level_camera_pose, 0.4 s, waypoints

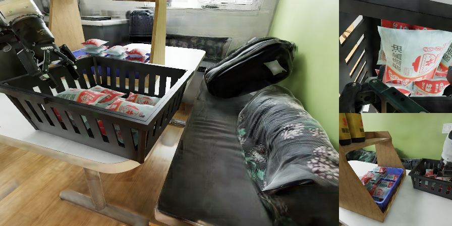R -287 196 474, 46 87 -16, 20 7 98, 87. Camera 323, 2 51 86, 100 -4 0
R428549369546587484520507598087

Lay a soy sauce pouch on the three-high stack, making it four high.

R432562368547588489519502598088
